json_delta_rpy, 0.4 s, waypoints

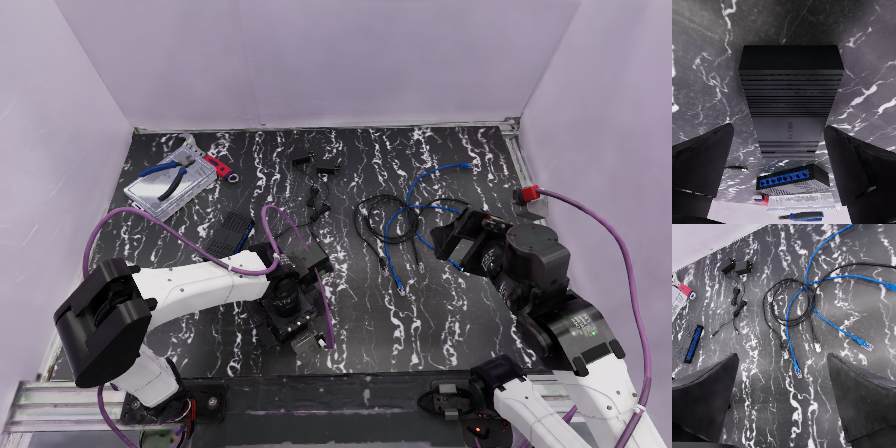R 228 -235 249, 91 12 -39, -5 -91 -40, 86. L 187 99 37, 1 -1 -100, -55 83 -1, 86. Camera -117 -14 843, 53 -1 -84, -2 -100 0

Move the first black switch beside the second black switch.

{"right": {"position": {"x": 0.1, "y": 0.0, "z": 0.2}}, "left": {"position": {"x": -3.4, "y": 8.4, "z": 39.8}, "rotation": {"roll": 1.1, "pitch": 0.4, "yaw": 6.5}}}
